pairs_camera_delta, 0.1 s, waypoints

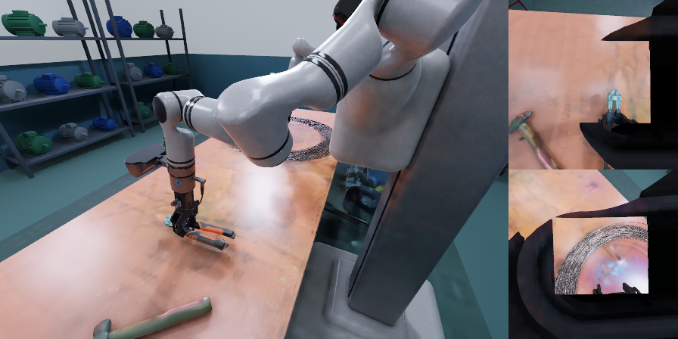R 138 -242 1062, -16 81 57, -40 -58 71, 62. L -183 151 582, -12 82 56, 36 -49 80, 44. Camera 472, 0 -86 -52

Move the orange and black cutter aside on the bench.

R: position x=+0 y=-1 z=+0 rotation rx=+0.0 ry=+0.1 rz=+0.2 | L: position x=-1 y=+15 z=+4 rotation rx=-0.4 ry=-0.1 rz=+0.0 grip=-44
